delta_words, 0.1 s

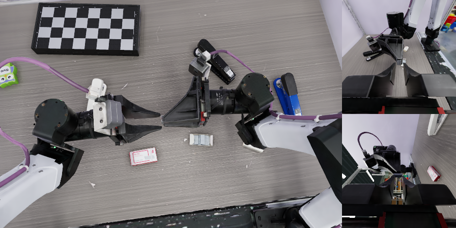R 4 562 148, -100 0 -3, 0 100 0, 24. L -25 554 139, 99 0 13, 13 0 -99, 26. Camera 733, 2 96 27, 100 -2 0

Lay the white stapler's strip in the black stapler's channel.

R close 5 L right 5 up 1 away 2 tipaway 0 open 1
